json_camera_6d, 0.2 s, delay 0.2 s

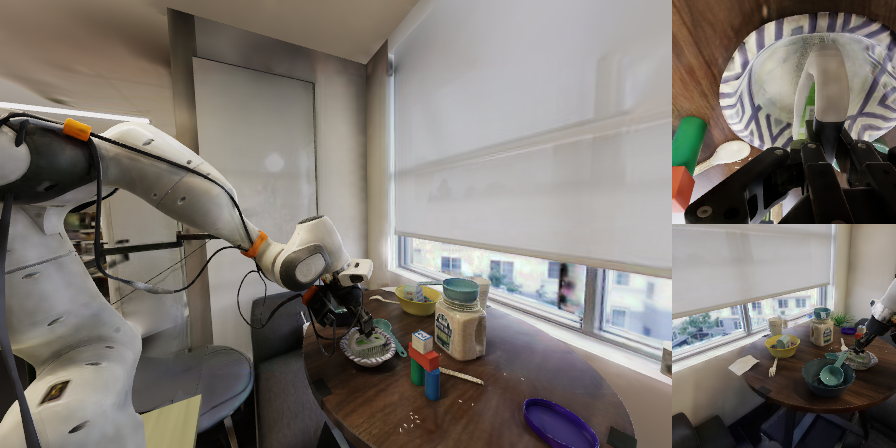R 83 292 581, 41 88 24, -38 -7 92, 15. Camera 403, -2 -100 -7
{"arm": {"position": [0.083, 0.292, 0.581], "rotation": [-0.826, 0.471, -0.309, -0.383, -0.068, 0.921], "gripper": 0.015}}

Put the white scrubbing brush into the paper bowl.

{"arm": {"position": [0.088, 0.295, 0.580], "rotation": [-0.825, 0.478, -0.301, -0.375, -0.065, 0.925], "gripper": 0.044}}
